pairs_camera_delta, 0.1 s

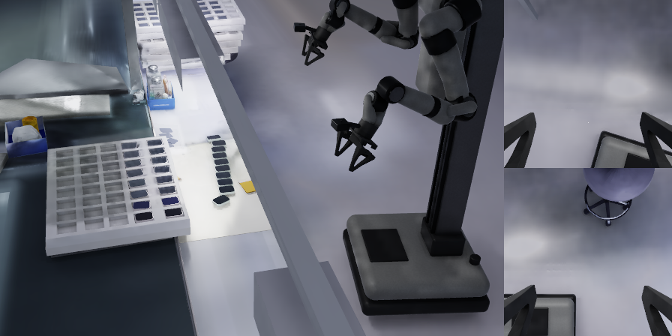R 207 -421 2420, -50 74 45, -4 -55 84, 89. L 275 -23 1865, -50 81 30, -34 -50 80, 89. Base. Camera 1079, 0 -85 -53

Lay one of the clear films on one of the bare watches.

R: position x=+0 y=+0 z=+0 | L: position x=+0 y=+0 z=+0 | base forward=+10 left=-3 turn_left=-0.4
